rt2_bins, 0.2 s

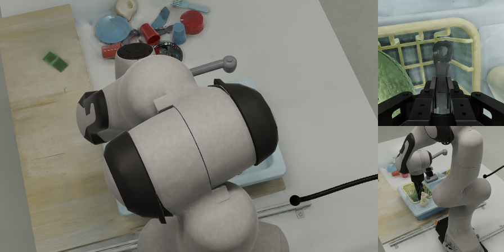R 310 61 95, -25 6 -97, -96 12 26, 10. Camera -243 109 1294, 45 -12 -88, -26 -96 0

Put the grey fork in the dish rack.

0 128 128 127 129 128 128 255
